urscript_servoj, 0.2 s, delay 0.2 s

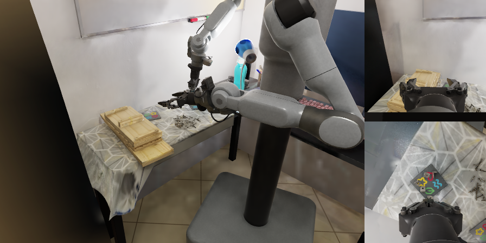R joints 35 55 -110 92 -29 21 -36, 472 -183 40, 12 2 -99, -8 100 1, 1. L joints 98 -74 -33 -129 -12 18 2, 410 200 211, 94 -18 -29, -17 -98 3, 89. Camera -87 1044 682, 39 -77 -51, -89 -45 0
servoj([0.6097, 0.9652, -1.9150, 1.6125, -0.5078, 0.3623, -0.6363]) # right
rq_move(252) # right
servoj([1.7177, -1.2941, -0.5767, -2.2451, -0.2115, 0.3120, 0.0401]) # left
rq_move(0) # left

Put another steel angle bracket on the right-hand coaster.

servoj([0.5759, 0.9784, -1.9191, 1.5902, -0.5208, 0.3432, -0.6261]) # right
rq_move(209) # right
